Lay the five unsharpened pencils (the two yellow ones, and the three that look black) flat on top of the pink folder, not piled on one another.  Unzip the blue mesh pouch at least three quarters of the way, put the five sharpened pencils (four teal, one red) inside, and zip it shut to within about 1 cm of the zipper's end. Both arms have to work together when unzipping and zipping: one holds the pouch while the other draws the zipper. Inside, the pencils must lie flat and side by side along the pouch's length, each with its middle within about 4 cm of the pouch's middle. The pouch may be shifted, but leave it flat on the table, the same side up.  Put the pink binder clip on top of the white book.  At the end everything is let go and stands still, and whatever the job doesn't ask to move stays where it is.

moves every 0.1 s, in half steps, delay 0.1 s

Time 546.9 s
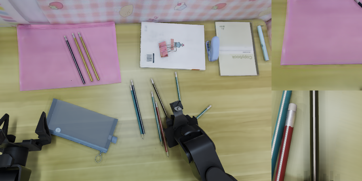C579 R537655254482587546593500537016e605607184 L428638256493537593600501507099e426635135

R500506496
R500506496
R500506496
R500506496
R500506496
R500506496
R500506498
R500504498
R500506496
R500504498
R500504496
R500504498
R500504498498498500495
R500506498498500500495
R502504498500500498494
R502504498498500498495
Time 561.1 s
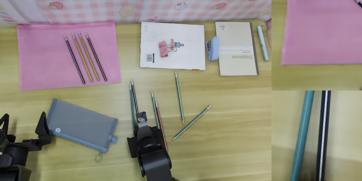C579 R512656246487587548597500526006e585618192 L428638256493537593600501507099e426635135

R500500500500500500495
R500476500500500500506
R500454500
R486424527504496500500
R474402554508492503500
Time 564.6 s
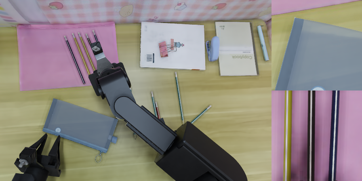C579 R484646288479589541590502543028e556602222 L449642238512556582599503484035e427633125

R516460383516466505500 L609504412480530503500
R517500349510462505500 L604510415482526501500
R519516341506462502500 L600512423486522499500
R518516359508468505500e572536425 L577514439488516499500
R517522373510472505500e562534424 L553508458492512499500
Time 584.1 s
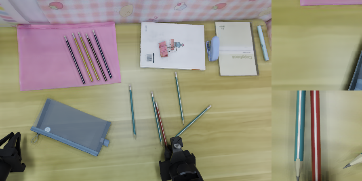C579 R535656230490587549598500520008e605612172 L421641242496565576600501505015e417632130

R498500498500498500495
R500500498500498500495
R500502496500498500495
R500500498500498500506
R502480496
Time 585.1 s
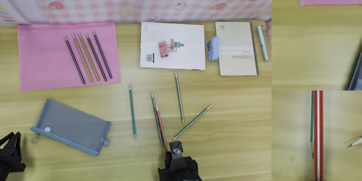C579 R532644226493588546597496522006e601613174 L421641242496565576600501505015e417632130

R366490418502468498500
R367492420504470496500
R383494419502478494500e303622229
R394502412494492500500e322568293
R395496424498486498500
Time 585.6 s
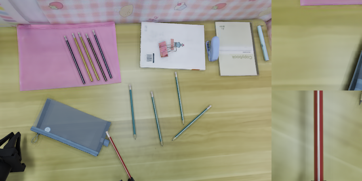C579 R501641206487587547587487548006e570633149 L421641242496565576600501505015e417632130

R402490443511478489500
R431496457504484496500e448502472 Le502500500
R432510469500486498500e444500466
R470506496504496496500e474502498 Le502500500
R484502503e494504526 Le500500500
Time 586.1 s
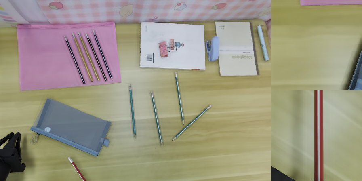C579 R482642194485587547579481559006e551636136 L421641242496565576600501505015e417632130

R501494510e515506541 Le500500500
R470504504506492496500
R453534519506490494500
R447554540504494496500
R466540560e464504524
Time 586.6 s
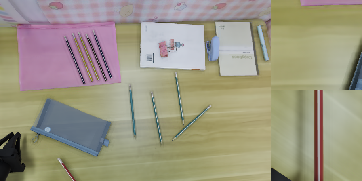C579 R473647194484587547576480562006e547637140 L421641242496565576600501505015e417632130

R484524559e469502518
R492510558500506500500
R492504560
R491496570506504500500
R489496565506502502500
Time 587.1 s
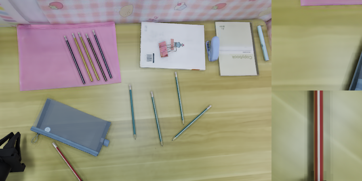C579 R467653205485587546575480563006e540637147 L421641242496565576600501505015e417632130

R491498564
R493496564
R491494564
R489496563
R492496560
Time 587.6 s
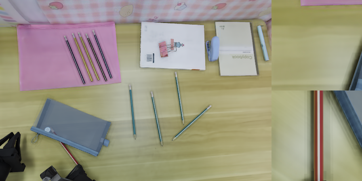C579 R464655217484587547575480563006e537637156 L421641242496565576600501505015e417632130

R494494556
R497492538
R502492524e502498524
R505492514e505498518
R507490517
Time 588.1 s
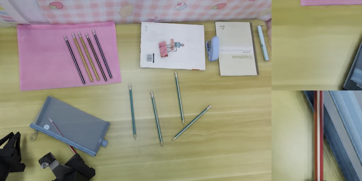C579 R462655224484587547576481562006e534636162 L421641242496565576600501505015e417632130

R505490512
R505490512
R505492510
R506496506
R506500502
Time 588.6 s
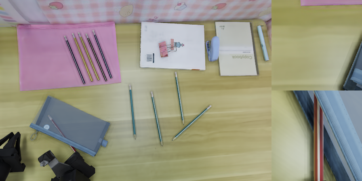C579 R462654225484587547576480562006e534636163 L421641242496565576600501505015e417632130

R504498502
R502498502
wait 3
R494498504500502500500
R485498507
R484500505
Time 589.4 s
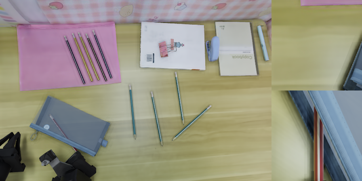C579 R463654226485586548576479561006e535636164 L421641242496565576600501505015e417632130

R486502501
R488500497
R488498497
R488498497
R488498497
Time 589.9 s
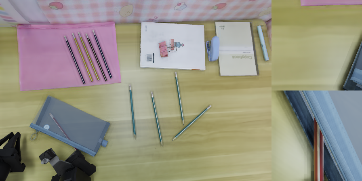C579 R462655227485586548576479561006e534636164 L421641242496565576600501505015e417632130

R492500497
hold
hold
hold
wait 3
R500500500500502500514
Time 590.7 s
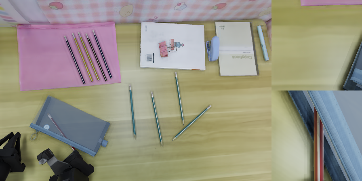C579 R461654226485586548576480561006e533636164 L421641242496565576600501505015e417632130

R500500500500502500508
hold
hold
hold
hold
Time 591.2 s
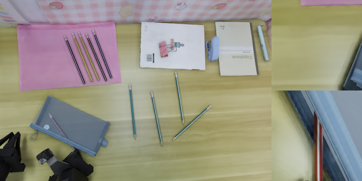C579 R461654227485586548577480561014e533636164 L421641242496565576600501505015e417632130

R504482500
R506462500
R541444511503512508516
R577436520507522515516
R617454524509532517510
R645484520505540516500
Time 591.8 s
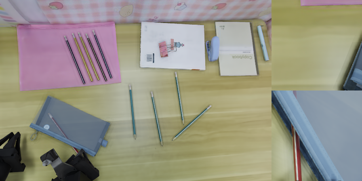C579 R469645228485585550583484553028e536636162 L421641242496565576600501505015e417632130

R647494517503542516500
R639486516505542518500
R631486515507538519500
R627488515507536515500
R586508508504522506500
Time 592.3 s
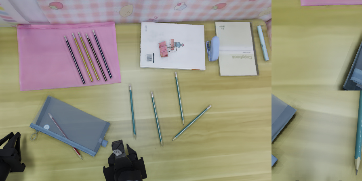C579 R501643232490582557598498520029e551637151 L421641242496565576600501505015e417632130

R540524505502510502500
R516524497
R512516495
R512506499
R510504501
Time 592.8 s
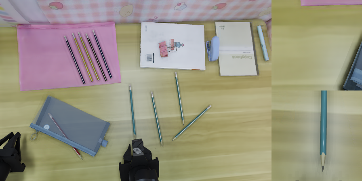C579 R508645233492581559599500513029e555637147 L421641242496565576600501505015e417632130

R510504501
R512504501
R510504501
R506502498
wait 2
R499510520
R497518540
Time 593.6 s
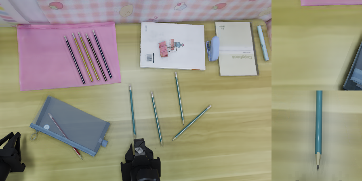C579 R509646233492581558599500513029e555637148 L421641242496565576600501505015e417632130

R498526558500504498500
R495522564
R491526539
R491526519
R487524507
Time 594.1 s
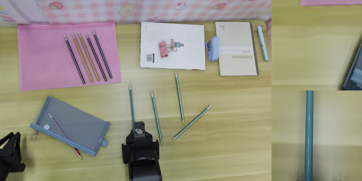C579 R510653244495581559599498511029e555637155 L421641242496565576600501505015e417632130

R490524503
R490512501
R490504497e498500506
R490504497e498500506
R490504499
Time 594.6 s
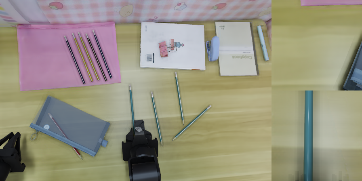C579 R510656245494580559599499510029e555637155 L421641242496565576600501505015e417632130

R492504499
R492504499
R492504499
R492504497
R494506498
R496506498
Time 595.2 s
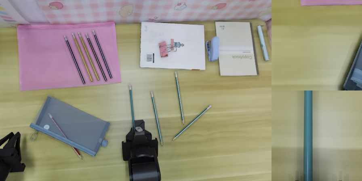C579 R510656245494580559599499510029e555637155 L421641242496565576600501505015e417632130

R496504498
R498504500
R498504500
R498504498
R498504498
R498504498
R498504498
R498504498
R496504500
R496504500
R498504498498500500495
R498504498498502500495
R498504498500502500492
R500504500500502500492
R502504498498500500492
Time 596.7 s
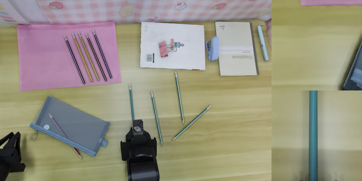C579 R508656245494580559599500511020e555637155 L421641242496565576600501505015e417632130

R506504498498502500492
R504502498500502500493
R504502498500502500495
R504504496498500500495
R502502496498500500495
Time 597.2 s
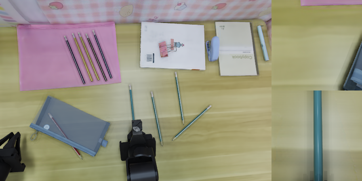C579 R508656245494580559599500511007e554637155 L421641242496565576600501505015e417632130

R500502498500500500495
R500502498500500500495
R502502496498500500495
R502480496498500500506
R500458498
R490418493504496500500
